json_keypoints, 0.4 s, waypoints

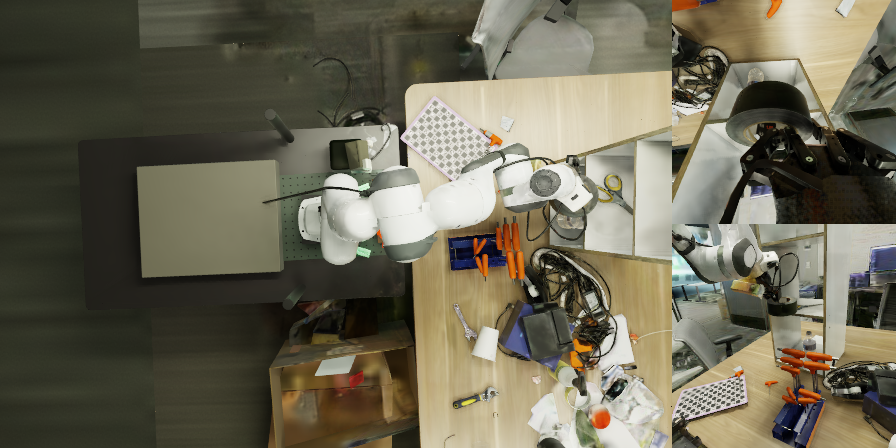R 696 112 374, 55 7 -83, 5 99 12, 31. Camera 44 -2 1996, -4 -1 -100, 100 -1 -4
{"arm": {"points": [630.2, 103.4, 473.9, 695.0, 86.8, 371.1, 697.3, 137.3, 377.0]}}

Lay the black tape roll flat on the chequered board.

{"arm": {"points": [538.9, 220.3, 400.2, 591.1, 207.8, 292.4, 595.8, 227.5, 294.3]}}
